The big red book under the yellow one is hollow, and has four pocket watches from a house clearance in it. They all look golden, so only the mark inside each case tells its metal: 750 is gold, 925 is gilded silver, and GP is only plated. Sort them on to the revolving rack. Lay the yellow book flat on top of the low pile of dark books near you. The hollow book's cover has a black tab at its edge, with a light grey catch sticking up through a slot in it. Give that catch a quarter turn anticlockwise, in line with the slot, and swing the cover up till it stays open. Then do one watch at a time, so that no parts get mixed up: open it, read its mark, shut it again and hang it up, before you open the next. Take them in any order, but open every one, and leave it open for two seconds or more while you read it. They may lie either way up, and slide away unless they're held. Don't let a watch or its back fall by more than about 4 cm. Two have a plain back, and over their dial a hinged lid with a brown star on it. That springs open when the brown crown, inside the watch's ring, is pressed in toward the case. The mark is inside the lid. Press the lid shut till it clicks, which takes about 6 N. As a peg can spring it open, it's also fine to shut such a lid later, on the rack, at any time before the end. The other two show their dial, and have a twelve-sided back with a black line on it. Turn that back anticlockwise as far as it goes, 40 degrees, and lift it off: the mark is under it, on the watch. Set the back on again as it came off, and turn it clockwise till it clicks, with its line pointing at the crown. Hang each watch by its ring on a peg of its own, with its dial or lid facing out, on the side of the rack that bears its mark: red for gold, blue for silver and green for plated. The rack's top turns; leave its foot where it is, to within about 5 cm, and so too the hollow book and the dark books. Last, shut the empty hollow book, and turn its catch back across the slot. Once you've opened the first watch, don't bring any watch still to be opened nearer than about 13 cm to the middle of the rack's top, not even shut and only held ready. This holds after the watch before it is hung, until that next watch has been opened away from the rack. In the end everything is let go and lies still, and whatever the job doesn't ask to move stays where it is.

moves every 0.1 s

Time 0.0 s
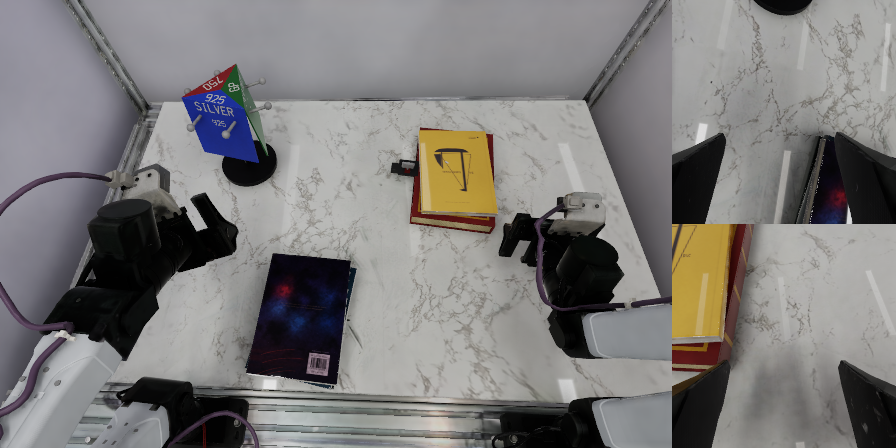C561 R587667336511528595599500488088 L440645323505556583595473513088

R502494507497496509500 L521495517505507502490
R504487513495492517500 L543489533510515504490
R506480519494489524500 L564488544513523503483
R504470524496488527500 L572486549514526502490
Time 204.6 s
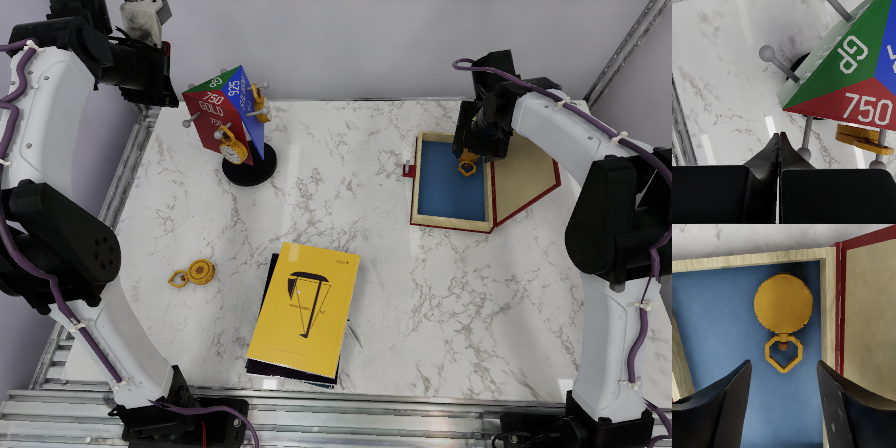C561 R566668380511586549597500478052 L421625382517573566597500475000

L501496499
L501496498
L500497498
L500496498
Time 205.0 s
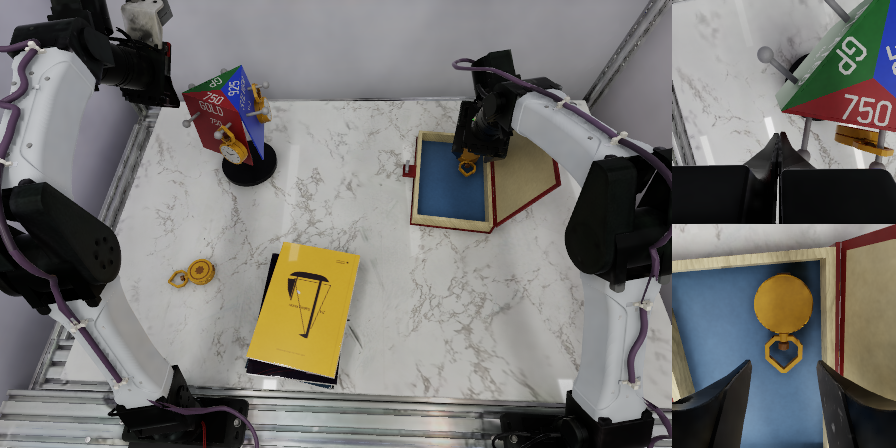C561 R566668380511586549597500478052 L421625382518573566597500474000

L500495498
L500495498
L500495498
L500495498
L500496499
L500498499
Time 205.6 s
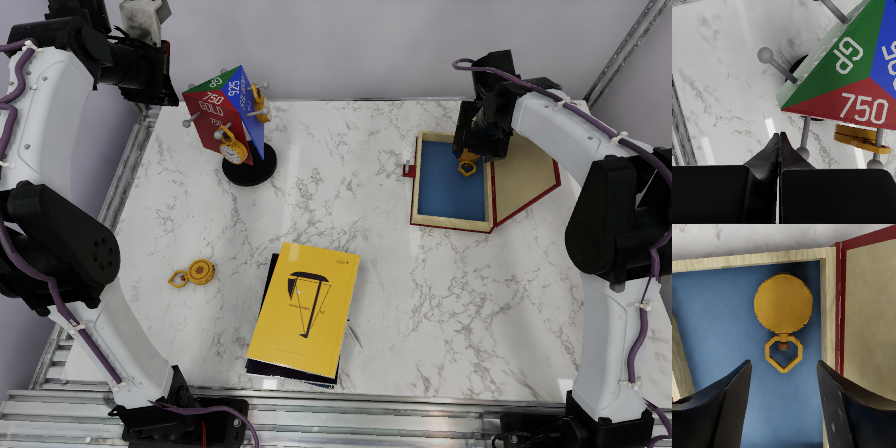C561 R566668380511586549597500478052 L422624382518572567597500474000

hold
hold
hold
L498509500
L497517500501499500500
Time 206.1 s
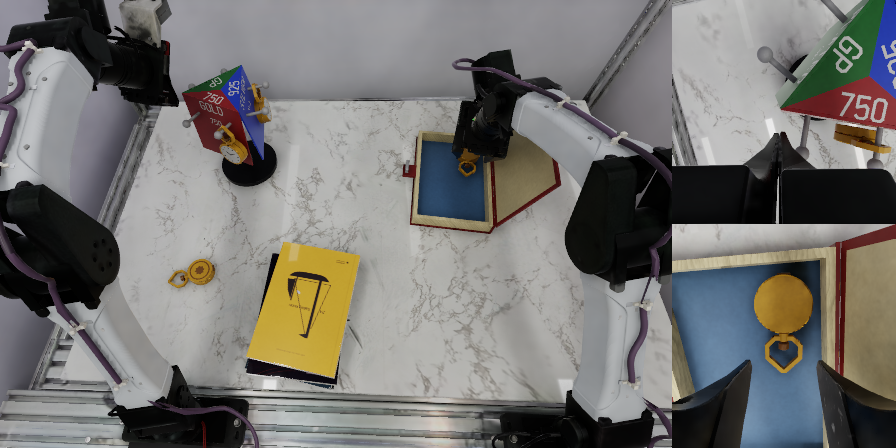C561 R566668380511586549597500478052 L422625381518573566596500474000

L496523501
L494523504503498500500
L495509505504498501500
L496500503503498501500
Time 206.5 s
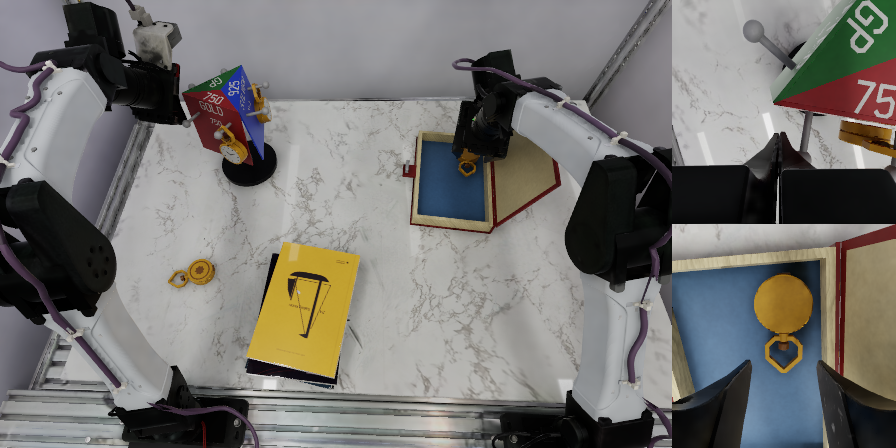C561 R566668380511586549597500478052 L422634379518574564596499474000

L500493495503497501500
L504492488503495501500
L509494482503495500500
L513495483503495500500
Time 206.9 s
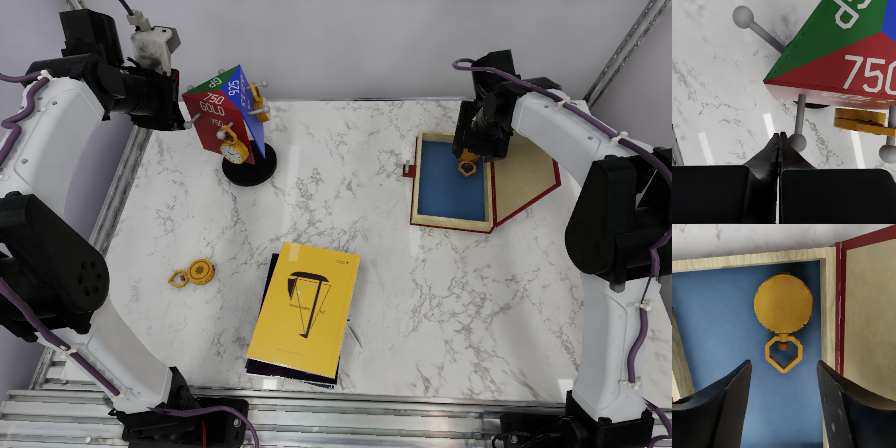C561 R566668380511586549597500478052 L423632374517573566597500475000

L513496487504490501500
L515499490504485501500
L517500492503481500500
L517500494503479500500
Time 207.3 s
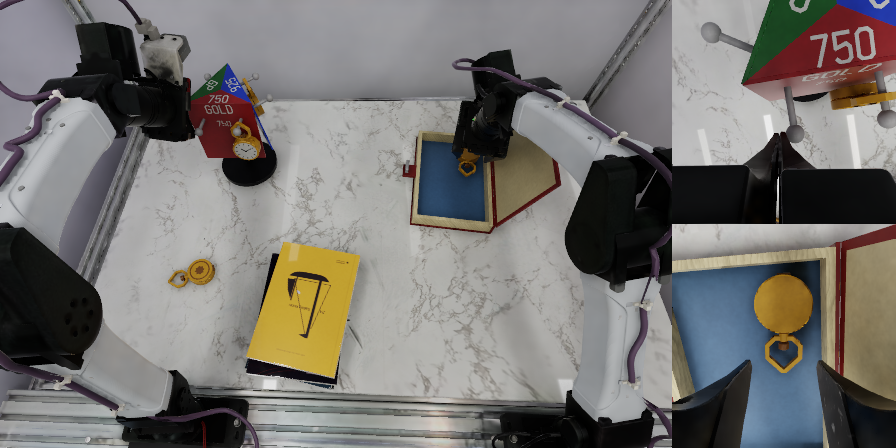C561 R566668380511586549597500478052 L430632368511572568598502483000

L517499497503478499500
L518499499504477499500
L518498503504476499500
L519496507504476499500
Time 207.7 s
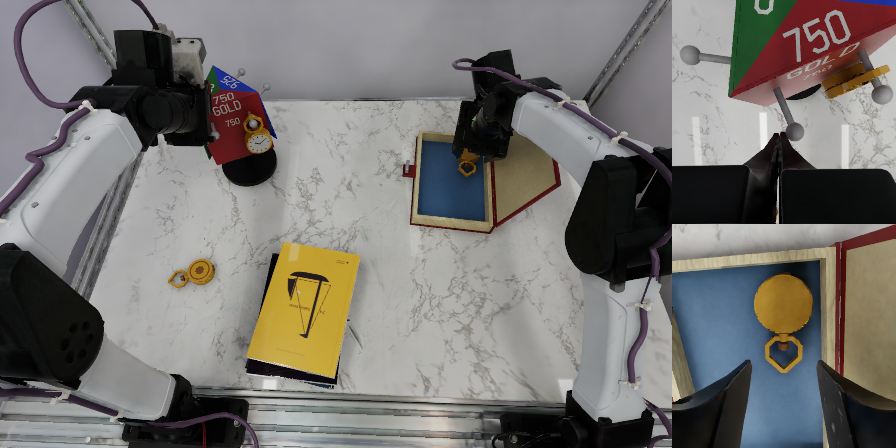C561 R566668380511586549597500478052 L438632366500571570600503497000

L518495509504475499500
L518493510504475499500
L517493514504475500500
L517494517503475500500
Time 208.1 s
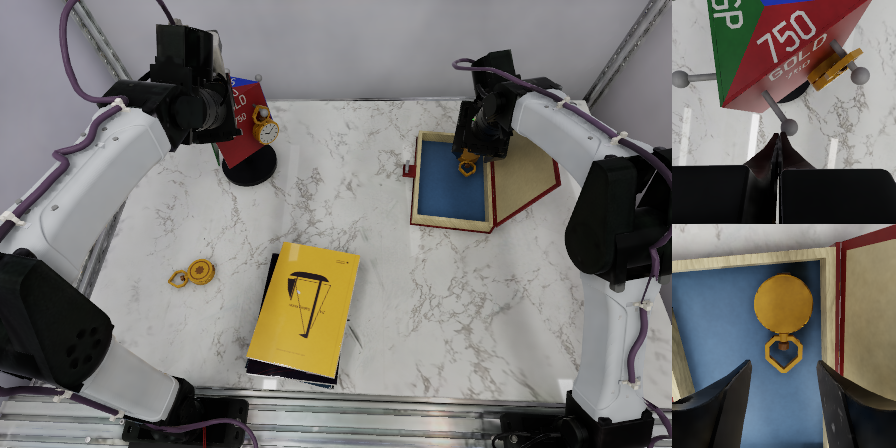C561 R566668380511586549597500478052 L447628367490569572599501513000

L515501520502478500500
L514506520500480501500
L511508521500484501500
L511506524500488501500
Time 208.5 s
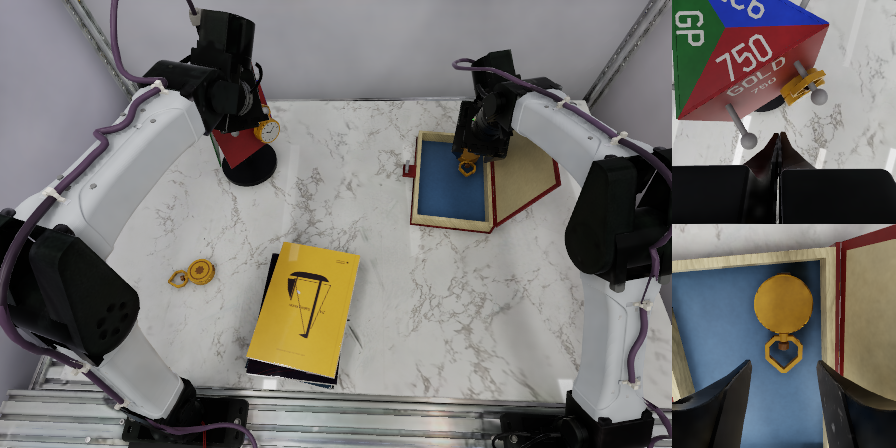C561 R566668380511586549597500478052 L455628372484567572597499523000

L510505525500491502500
L509505526500492502500
L505512519499495503500
L502519512498497503500
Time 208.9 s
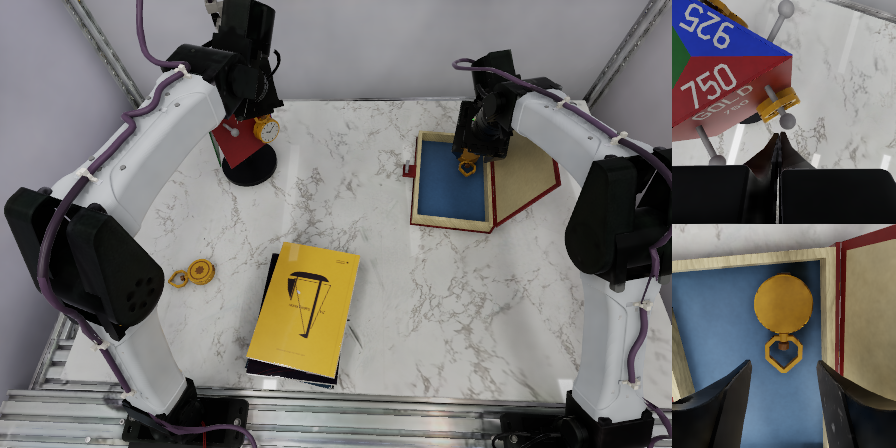C561 R566668380511586549597500478052 L460627378483566573597497525000

L495503500497497503500
L492485494497496503500
L491475491497496503500
L491465491499496502500
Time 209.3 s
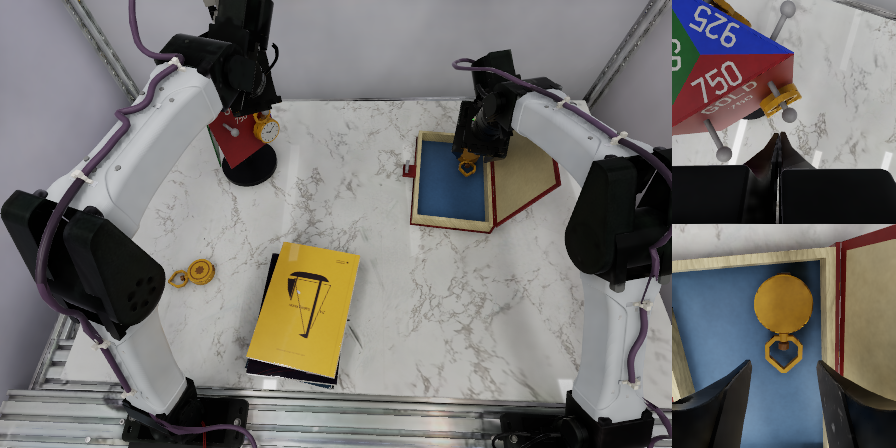C561 R566668380511586549597500478052 L459622377483567572597498525000

L493469489499496502500
L495476486497497503500
L495486488497497503500
L496492493498497503500
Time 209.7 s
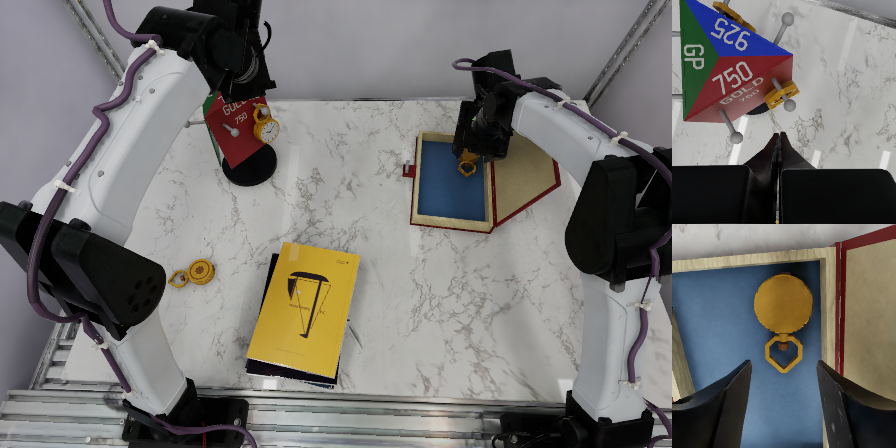C561 R566668380511586549597500478052 L459614374483567572597498524000

L494499496498496502500
L494499498499496502500
L495498500500496502500
L495497501500496502500
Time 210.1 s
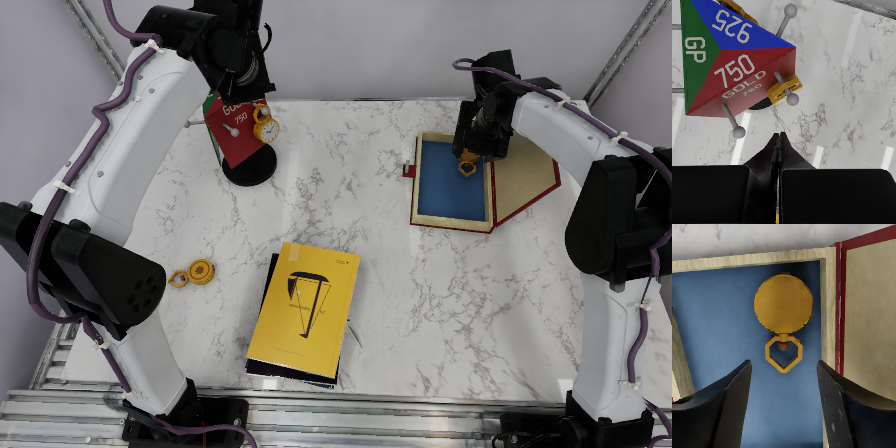C561 R566668380511586549597500478052 L459615373483568571597499524000

L495497502501496502500
L496499503501496501500
L498505503
L500507502
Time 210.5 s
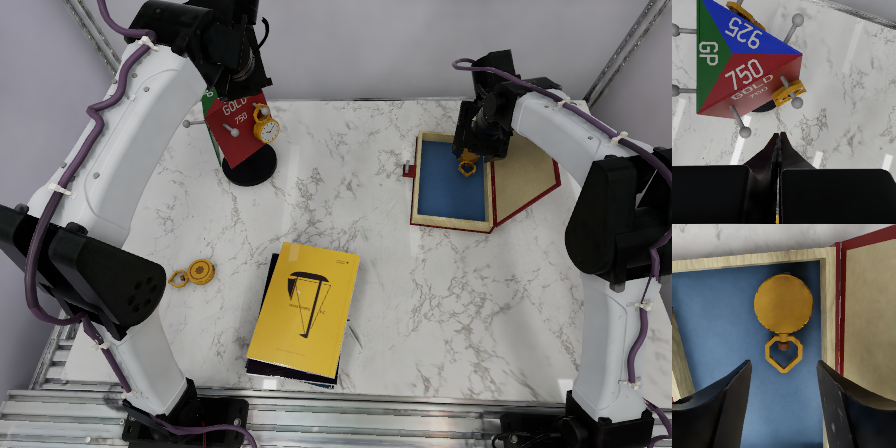C561 R566668380511586549597500478052 L458612373480567572596499527000

L501507502
L501507502
L501504501
hold
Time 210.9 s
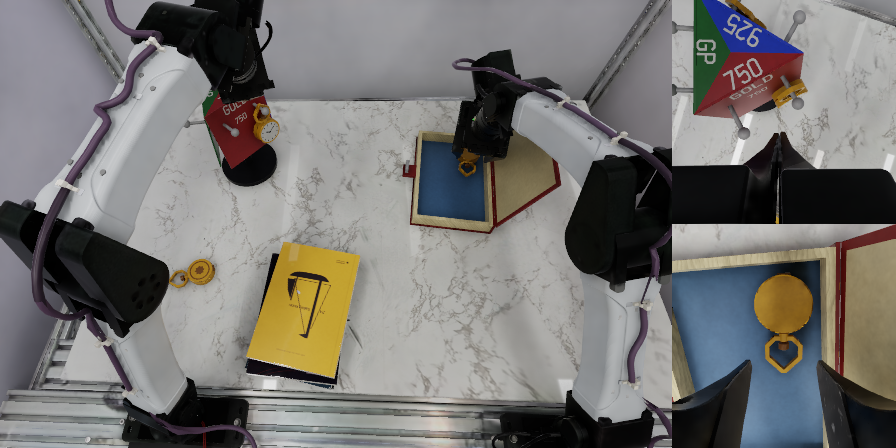C561 R566668380511586549597500478052 L458614373479567571596500528000

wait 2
L480500504498513500500
L459500508497525500500
L439500506496533500500
L429492501498536499500
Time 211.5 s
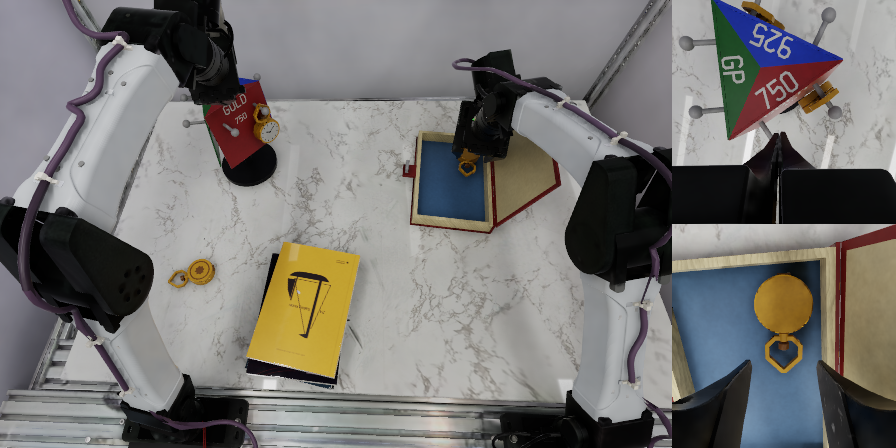C561 R566668380511586549597500478052 L443619375488573567599502516000

L437483497501540498500
L449480495502544497500
L464489502502538498500
L474498510503529499500
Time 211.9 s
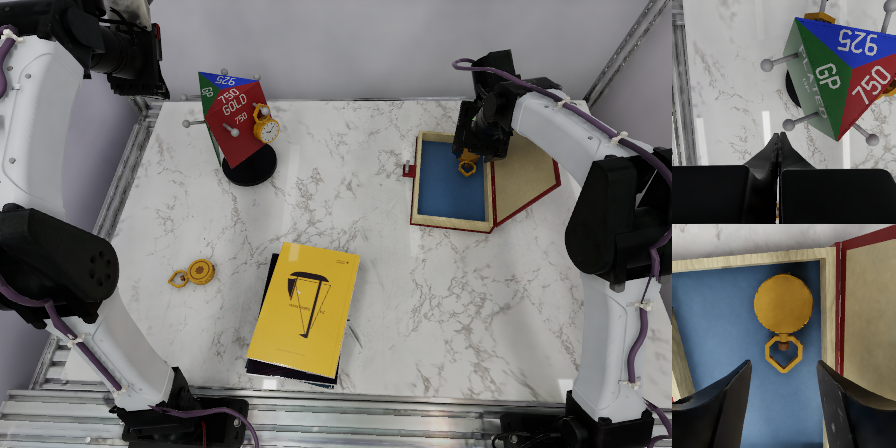C561 R566668380511586549597500478052 L421614376506573569599501490000

L495521516501521499500
L510537519499516499500
L512527515500511498500
L510515511502508498500
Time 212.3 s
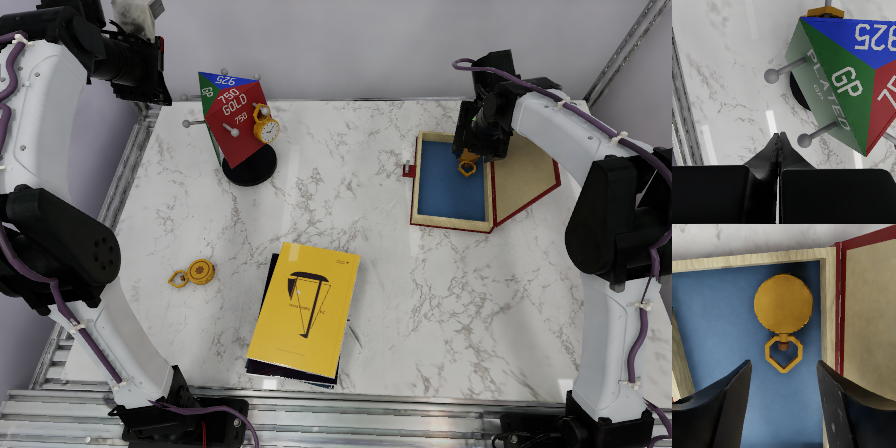C561 R566668380511586549597500478052 L420622380513575565598501479000

L509504508504507498500
L507501506504506498500
L507501504503506498500
L507499503503506498500
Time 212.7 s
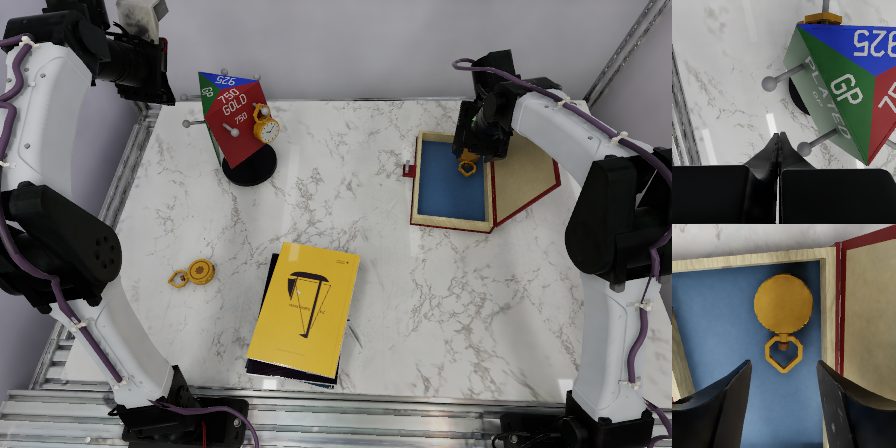C561 R566668380511586549597500478052 L421623381515574566597501477000

L506499502502505498500
L504499501501503499500
L502498500
L501498499
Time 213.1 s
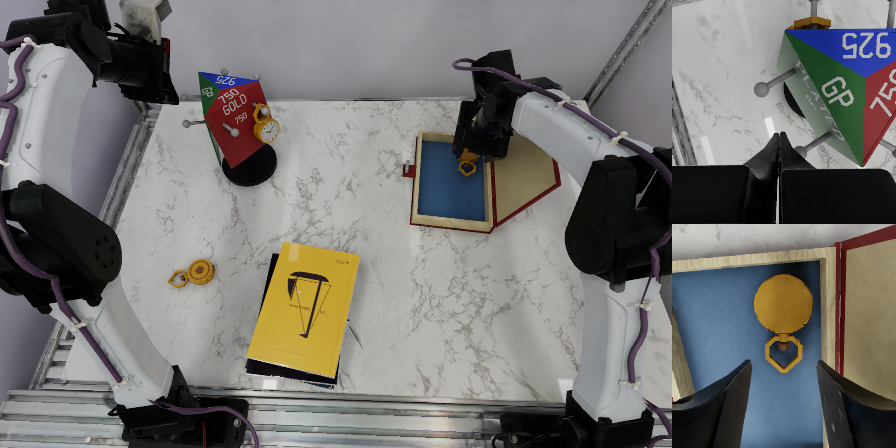C561 R566668380511586549597500478052 L422623382518573566596500474000

hold
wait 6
L499502500502499500500
L497506502503499501500
L497510502504499501500
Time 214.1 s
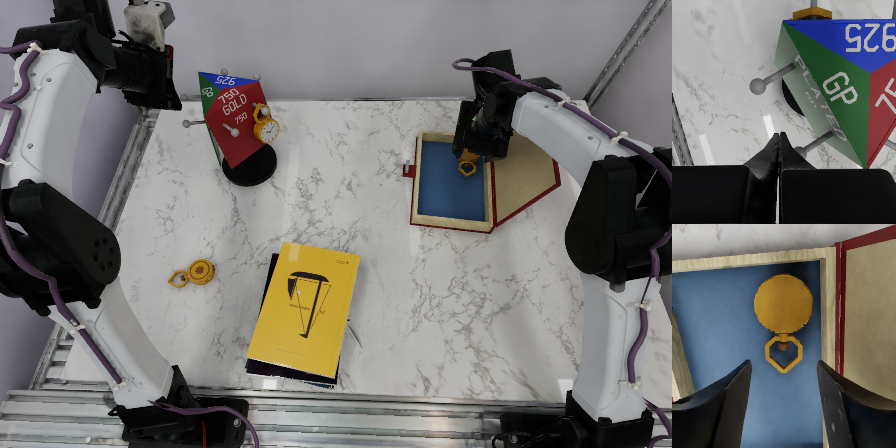C561 R566668380511586549597500478052 L422627381518574565596499474000

L496506505505499501500
L495504506506499501500
L494502506506499501500
L496498502505499501500
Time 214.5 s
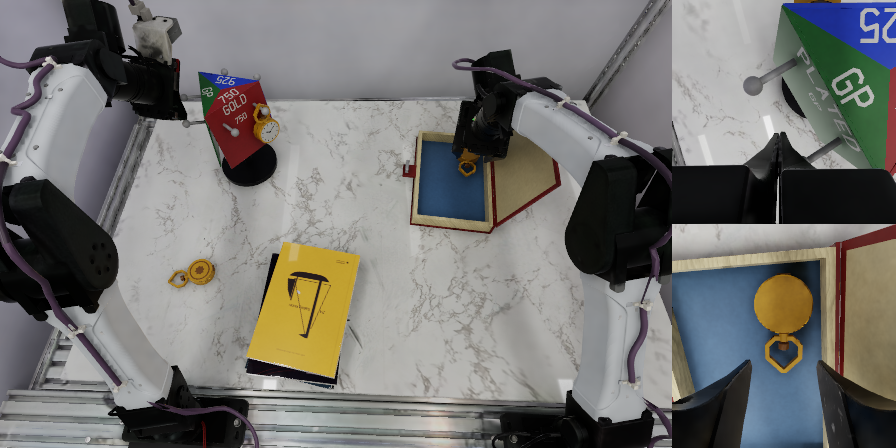C561 R566668380511586549597500478052 L422633381518574565596499474000

L498493499503499501500
L504491492503498501500
L510491485503497501500
L515492480503497501500
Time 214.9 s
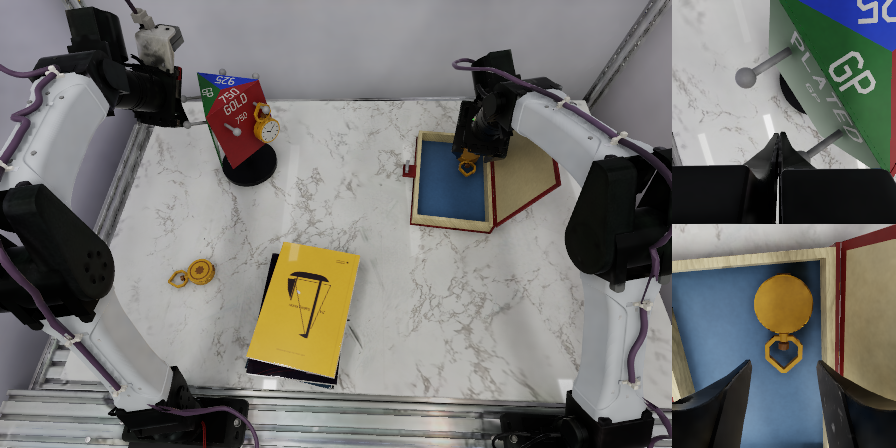C561 R566668380511586549597500478052 L423634377518574565597500474000

L516490480503497501500
L517489485504491501500
L515490488504486501500
L516491490504481500500
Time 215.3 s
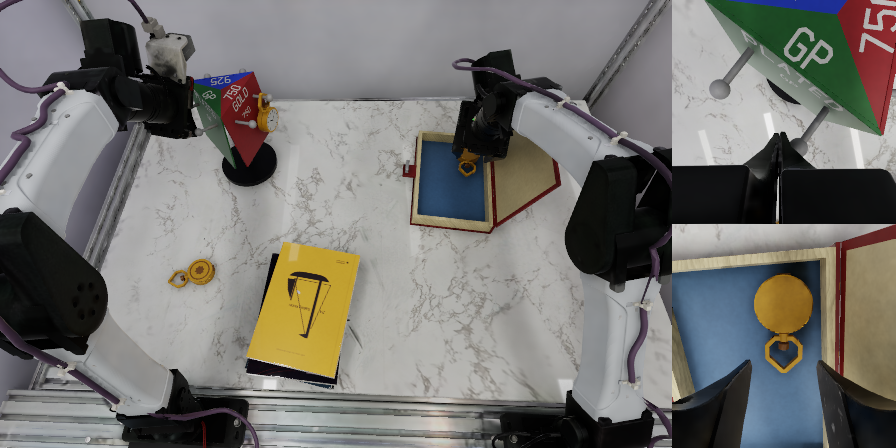C561 R566668380511586549597500478052 L430633371514574566598502478000

L517491491503479500500
L517491494503478499500
L517491495503477499500
L509494499502484498500
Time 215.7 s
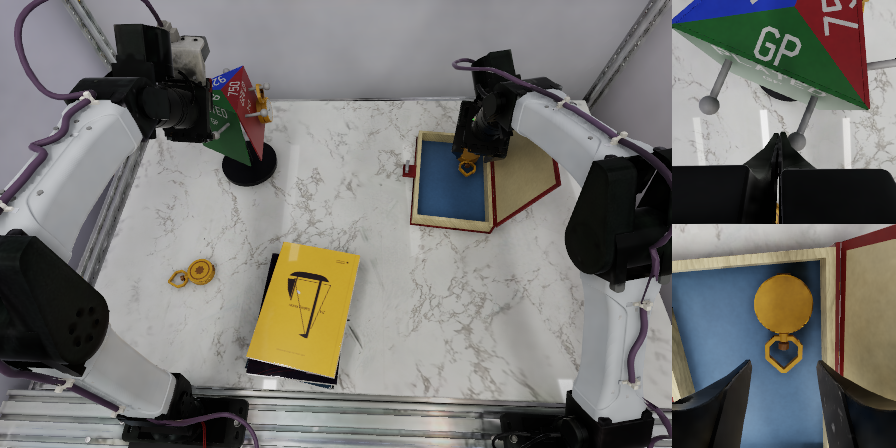C561 R566668380511586549597500478052 L438632368504573568600502492000

L501498502501491498500
L494481500501495498500
L488463497501495499500
L487455496501495499500
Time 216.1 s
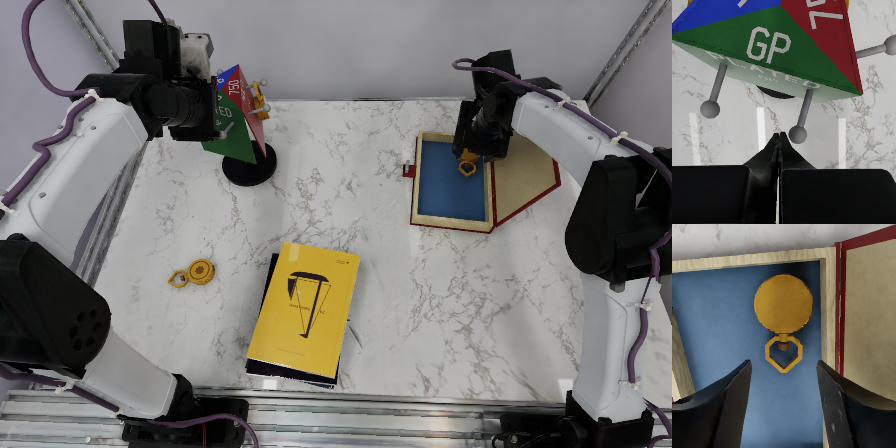C561 R566668380511586549597500478052 L439629367503573568600501495000

L487452497501496499500
L489462489500496499500
L490470482498497499500
L492481484497497499500
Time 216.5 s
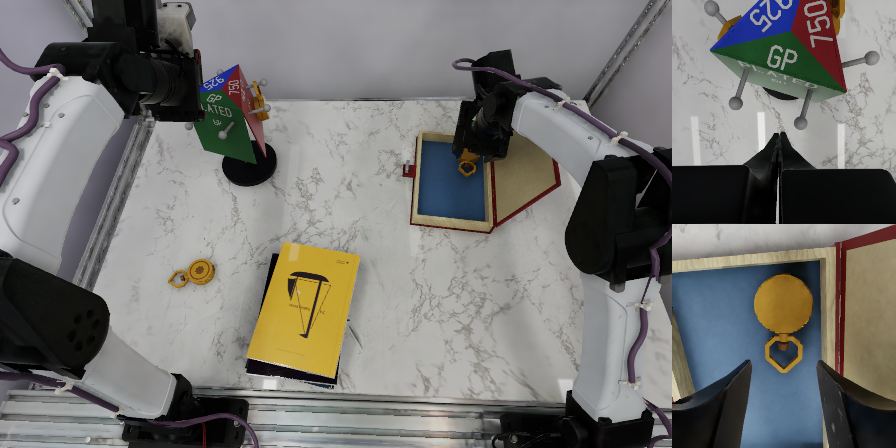C561 R566668380511586549597500478052 L438618366502572569600501496000

L493483489499497499500
L493485494
L493487497501497499500
L493487498501497499500
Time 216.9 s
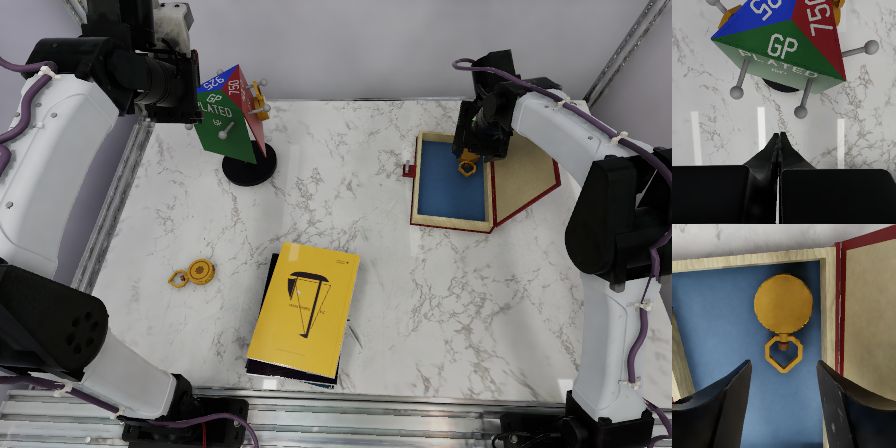C561 R566668380511586549597500478052 L438617364502573568600501496000

L493487499502497499500
L494488500502497499500
L497494500
L499497499
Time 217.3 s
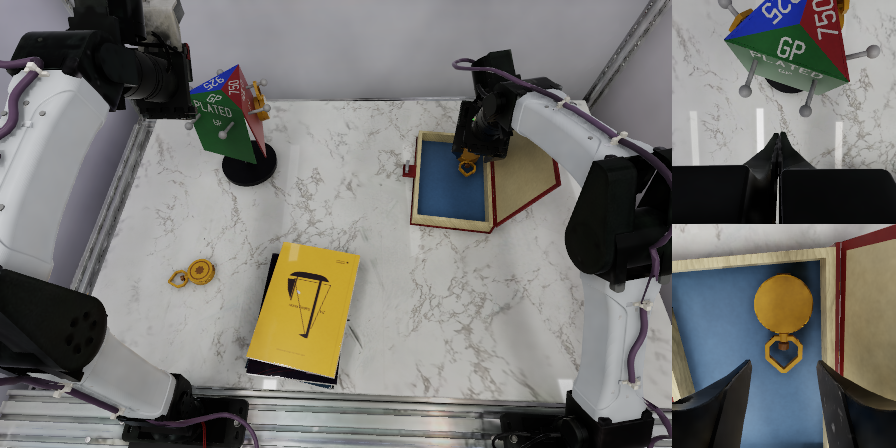C561 R566668380511586549597500478052 L436615364501573569600500498000

hold
hold
hold
hold
L495506481493487497500
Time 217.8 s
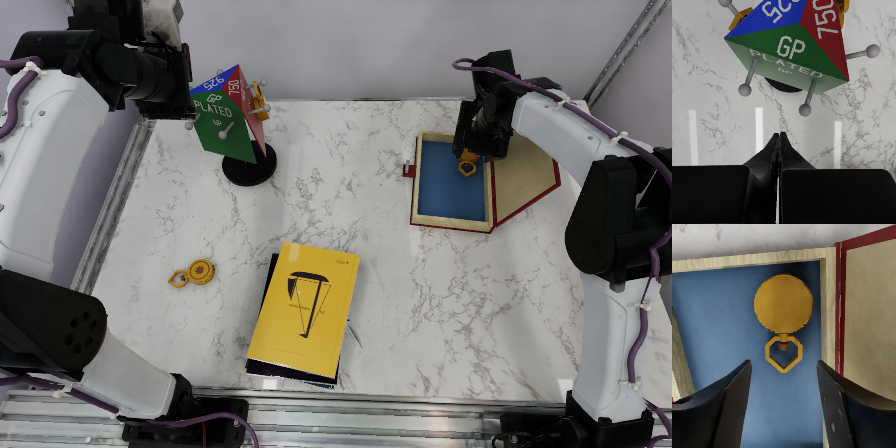C561 R566668380511586549597500478052 L436615363501573569600500498000

L490513461486474493500
L484520448483463488500
L480524442483457487500
L481531442483455486500
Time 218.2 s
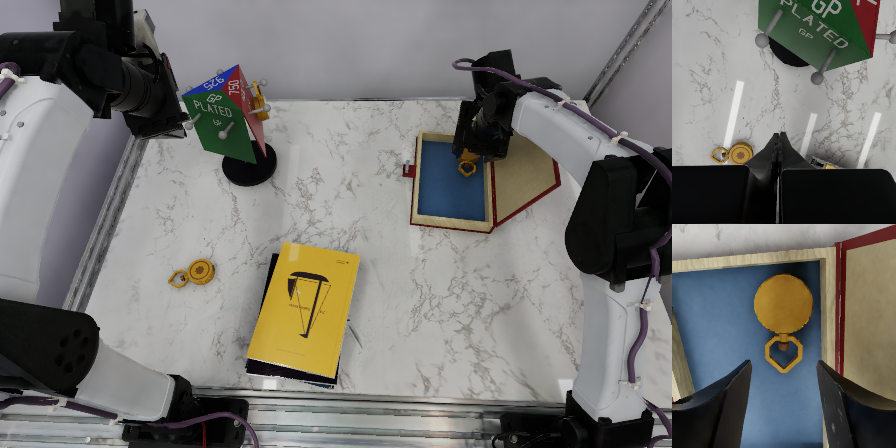C561 R566668380511586549597500478052 L433615351491580560595489528000

L483540443481455486500
L487545447481456485500
L488546450481456485500
L491547452481456484514
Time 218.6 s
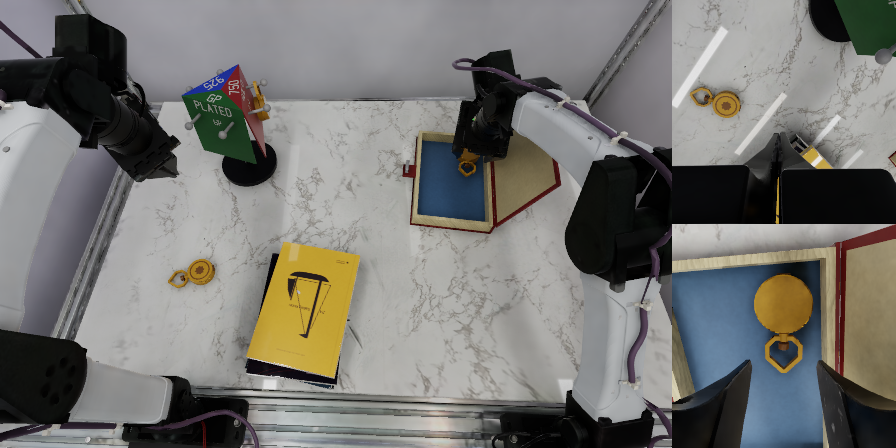C561 R566668380511586549597500478052 L429623338484589543574482565000

L493546454482457483509
L494549457483457483525
L495551459483457482515
L495552464484457482530
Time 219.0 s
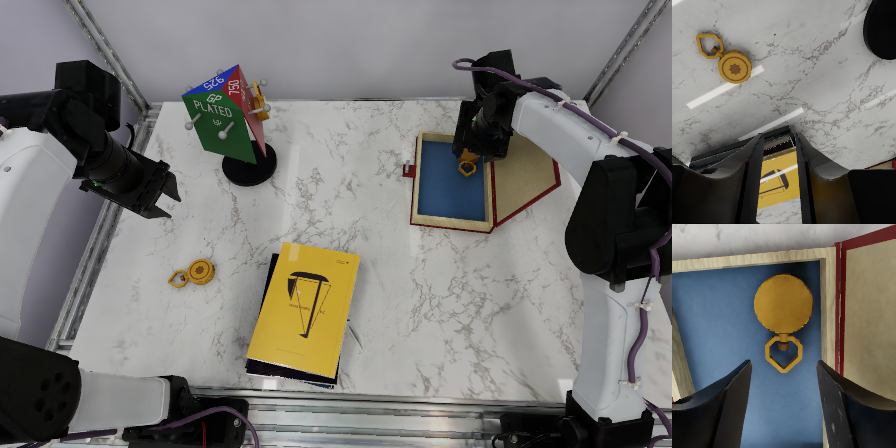C561 R566668380511586549597500478052 L425634327485596525538482591027

L495553469485458482518
L495554471484459482530
L495554474485459481518
L495558477487464485525
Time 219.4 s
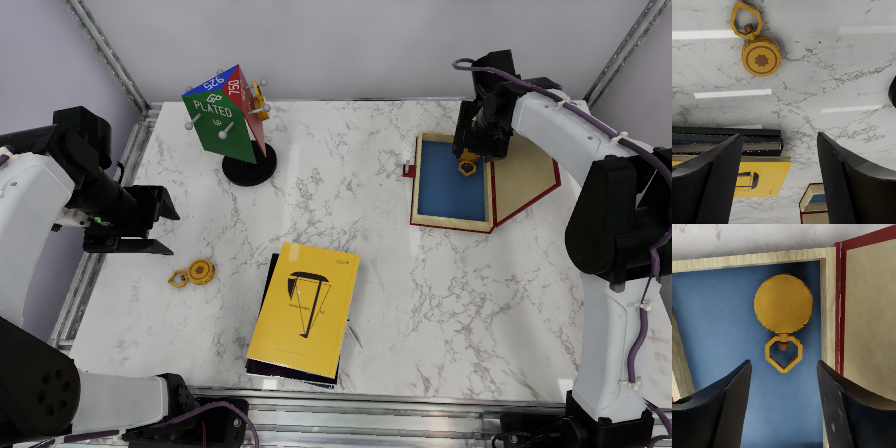C561 R566668380511586549597500478052 L422647320494599510496490599061

L495564479487469488513
L499558485490480493509
L501549493493489496500
L503535497496495497500
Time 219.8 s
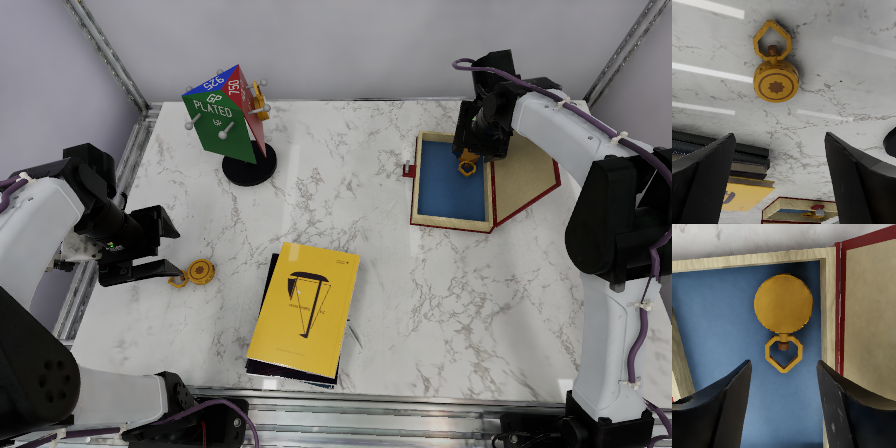C561 R566668380511586549597500478052 L419659317498600504475495597072

L503525495496498498500
L504521491494499497500
L505520488492500497500
L506520485491500497500
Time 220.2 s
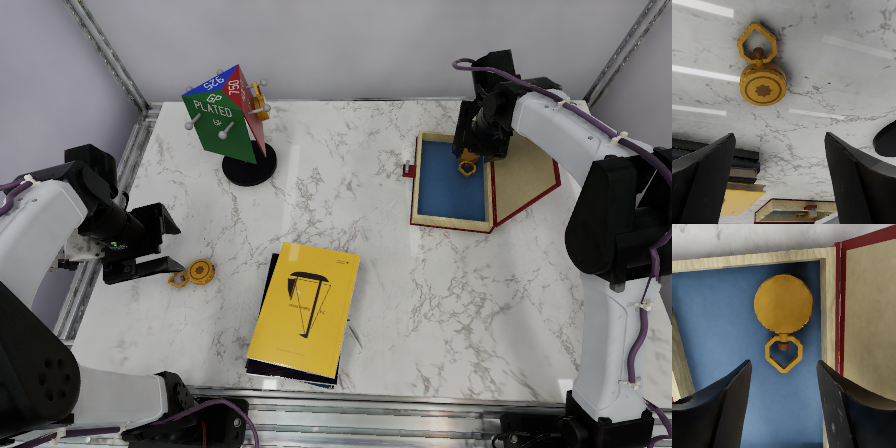C561 R566668380511586549597500478052 L419660319497600508473492596072

L506520484491500497500
L505517485492500497500
L504510490494500498500
L502503496
